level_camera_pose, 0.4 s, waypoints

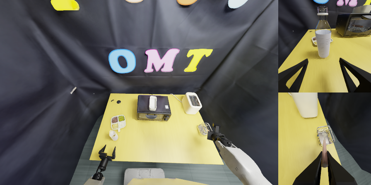R 622 819 246, 34 76 55, 93 -18 -32, 13. L -263 917 160, 16 20 96, 99 0 -17, 89. Base. Camera 995, 0 75 66, 100 0 0
R655705312534576555593482468013 L434729290516520596599500483089 B500500500

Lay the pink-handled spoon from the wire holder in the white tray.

R655675310534575557593482468006 L434729290516520596599500483090
